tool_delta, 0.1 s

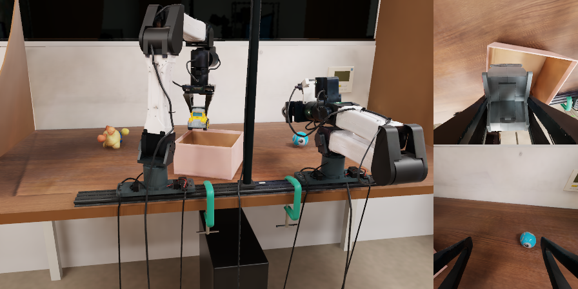R 268 249 1164, -26 16 95, 96 -4 27, 93. L -57 252 1135, -2 100 -6, 100 2 -10, 44. Camera 422, 0 30 95, 100 0 0

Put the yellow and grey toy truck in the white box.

R500500500 L492516498500506519456
